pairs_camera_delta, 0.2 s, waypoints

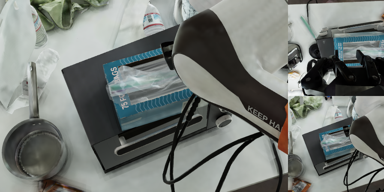R 97 -55 703, 0 37 93, -97 24 -9, 51. Camera 996, -2 -38 -93

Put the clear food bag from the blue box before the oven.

position x=-10 y=-6 z=+6 rotation rx=-0.1 ry=+0.2 rz=-0.1 grip=-1
